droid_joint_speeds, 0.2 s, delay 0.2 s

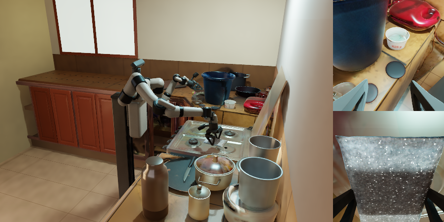R joints -54 26 -44 -67 -47 -43 -72, 608 -129 56, 16 0 -99, 36 93 6, 81. L joints 6 22 64 -146 55 86 14, 427 485 248, 80 43 -41, 47 -88 -1, 53. Torso joints 710. Base. Camera 658 -1641 807, -23 91 -34, 97 24 0

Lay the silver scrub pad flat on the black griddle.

[-0.15, 0.36, -0.10, -0.40, 0.36, 0.39, -0.16, 0.55, 0.29, 0.14, 0.19, 0.04, 0.04, -0.24, -0.28, 0.40, 0.000, 0.000, 0.000, 0.00]
